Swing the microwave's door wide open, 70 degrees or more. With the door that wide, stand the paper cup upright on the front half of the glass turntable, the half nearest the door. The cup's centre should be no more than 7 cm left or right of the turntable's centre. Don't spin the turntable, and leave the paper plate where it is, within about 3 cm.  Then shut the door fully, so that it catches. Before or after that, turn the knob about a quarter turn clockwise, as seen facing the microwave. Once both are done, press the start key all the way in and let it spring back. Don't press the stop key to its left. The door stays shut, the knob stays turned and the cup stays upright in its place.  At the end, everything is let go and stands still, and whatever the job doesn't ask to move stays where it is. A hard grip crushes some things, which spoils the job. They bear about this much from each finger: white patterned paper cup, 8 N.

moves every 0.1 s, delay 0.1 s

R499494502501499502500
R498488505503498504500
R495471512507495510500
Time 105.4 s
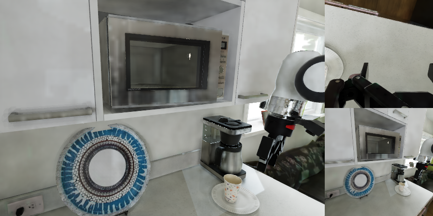C512 R582572377482598496427484434088e665515282

R492454519510492516500
R490434526514489522500
R488421529516487527500
R487414532518486529500
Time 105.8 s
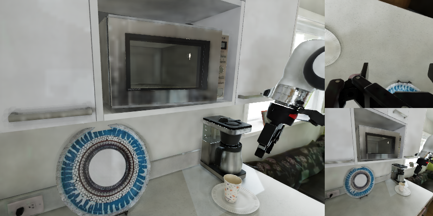C512 R579558384466594505436480426088e668516282

R486412532519485530500
R486412533519485530500
R485412533519485529500
R485412534519485529500
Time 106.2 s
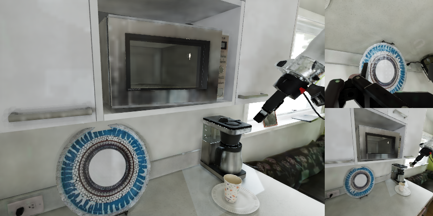C512 R576532393438578514453478414088e674517284

R484412535520485529500
R484412537520485529500
R483412539520485528500
R484417538519486526500
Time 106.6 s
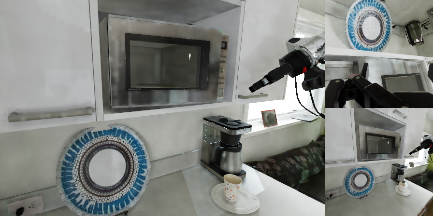C512 R572507402416553515472484405088e678517292

R484420537519487525500
R486431533517490521500
R487440528515492518500
R490455522511494513500
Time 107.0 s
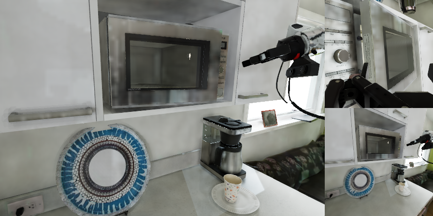C512 R569487410405529511486493401088e678516302

R492465517509496509500
R495477512506498506500
R497485508504499503500
R498490506503499502500
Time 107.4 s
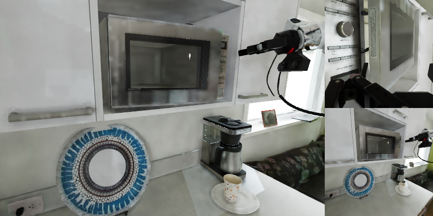C512 R567481413403523509490497401088e676515307

R499492505503500502500
R499493505503499502500
R499493504
R499494504
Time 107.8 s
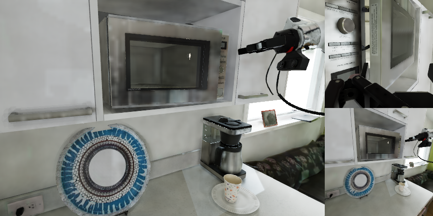C512 R567480414403521509490499400088e676515308

R499496503
R499498501
hold
hold
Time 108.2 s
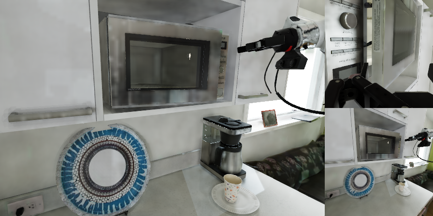C512 R566478415403520509490500400088e675515309

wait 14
R494501502499500501500
R487501504500499502500
R473501508500497505500
R460502513501496506500
R453502516501497507500
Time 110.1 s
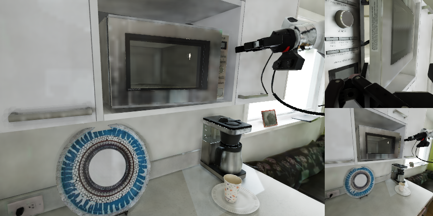C512 R562479414401516505495499400088e673515311

R450501519502498507500
R456498513502500505500
R463497508502502502500
R473495501502503501500
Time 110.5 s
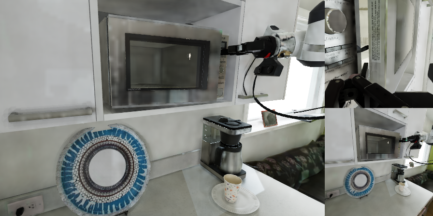C512 R549480416401511501499498400088e668513315

R480494496502503501500
R490494483501503501500
R497495471
R508498448
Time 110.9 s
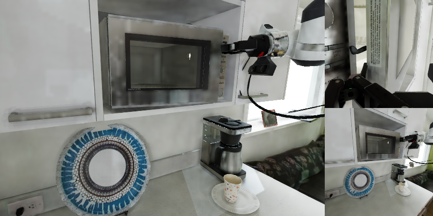C512 R544479413401510501499500400088e669513314

R518501428
R522503411500503498500
R522505400500503497500
R516508396500505496500
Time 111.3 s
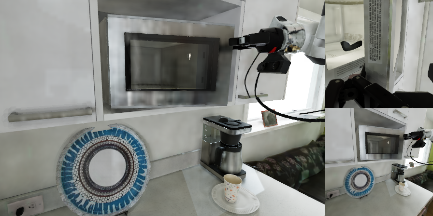C512 R548476392401510501499500400088e678517304

R509511397499507496500
R498514401499510496500
R491515406500512495500
R481515411500514495500
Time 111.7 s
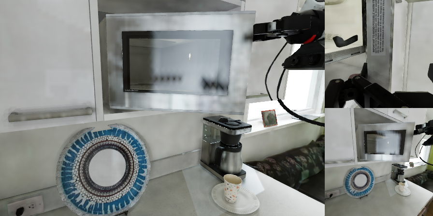C512 R547476360401512504496499400088e687523287

R475513416500515495500
R466512422500515496500
R460510427500515496500
R454508436500514497500
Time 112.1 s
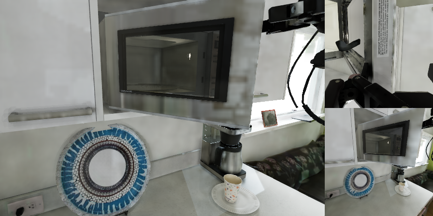C512 R538478331402517512488500401088e686528272

R451505443499514497500
R453501456499513498500
R456496465500512499500
R466493479500510501500
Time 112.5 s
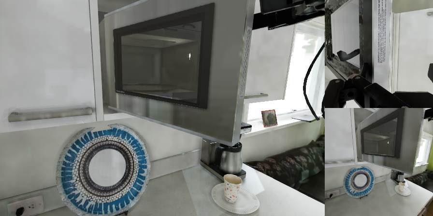C512 R525481312405522520479500402088e678530261

R473492489500508501500
R482491498500505502500
R488491503500504502500
R491492504500503502500
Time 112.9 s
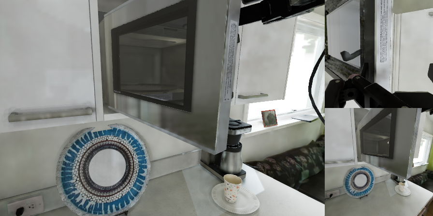C512 R520481309406522524475500403088e672530257

R493493504501503502500
R493494504501503502500
R494494504501503502500
R494495503501503501500
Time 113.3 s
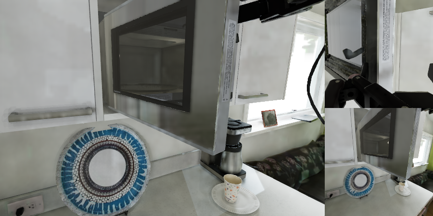C512 R519480309406522525475500403088e672530257

R495497502
R497498501
hold
hold
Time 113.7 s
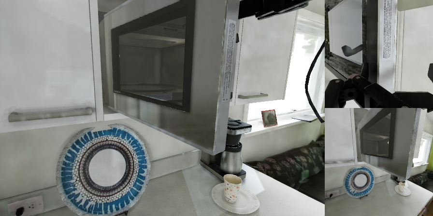C512 R518479310406521527473500404088e670529257

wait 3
R508503503
R514506506499501499500
R531514515499502498500
R548522523498503496500
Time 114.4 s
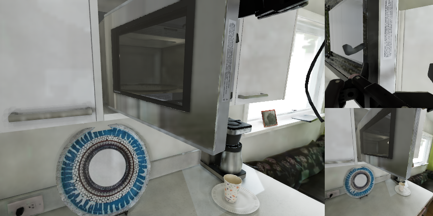C512 R519479311406521528472500404088e672530257

R563535534498502494500
R572545539498500493500
R574553547499497494500
R573560552500496494500
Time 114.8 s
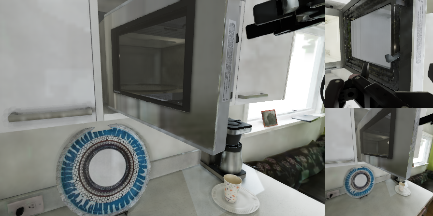C512 R535485325408524532467498406088e680535257

R570564554500495494500
R567565554500494494500
R566564552500493495500
R564563551500493495500
